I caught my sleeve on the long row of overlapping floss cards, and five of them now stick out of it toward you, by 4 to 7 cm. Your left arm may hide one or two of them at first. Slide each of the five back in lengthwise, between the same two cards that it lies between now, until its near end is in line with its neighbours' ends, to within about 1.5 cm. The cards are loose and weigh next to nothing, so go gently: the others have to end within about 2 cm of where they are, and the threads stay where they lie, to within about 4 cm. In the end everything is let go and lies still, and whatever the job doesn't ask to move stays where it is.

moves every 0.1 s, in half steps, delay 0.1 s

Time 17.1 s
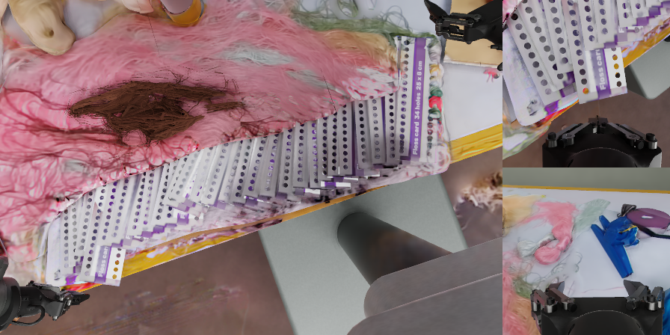C584 R564677333465558573589497545090e627627192 L401700197529594480592467479000e411550194

L506506530
L505506536
L503508546
L502510550
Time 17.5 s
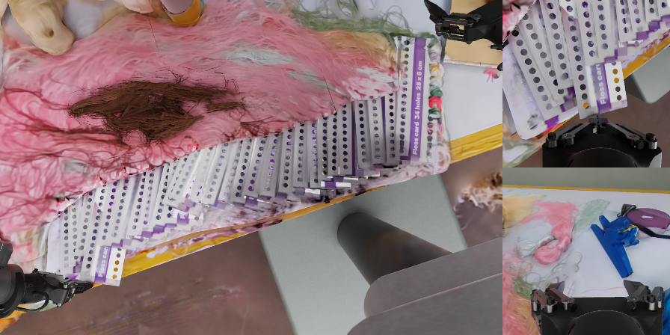C584 R564677333465558573589497545090e627627192 L402701203529594480592467479000e411551198

L502510555
L502508555e503516527
L503506548e503516520
L503508542
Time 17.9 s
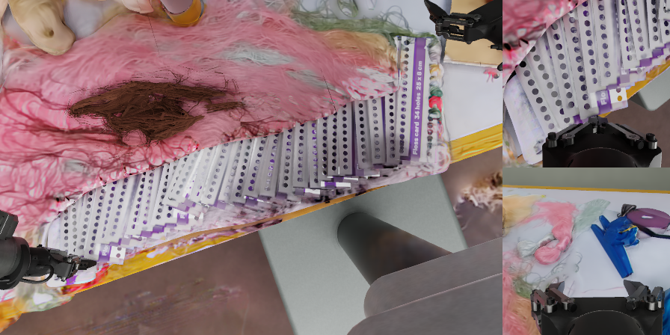C584 R564677333465558573589497545090e627627192 L403703214529594480592467479000e411554205

L500498511
L496488483
L507476488499500504500
L524468509499500508500
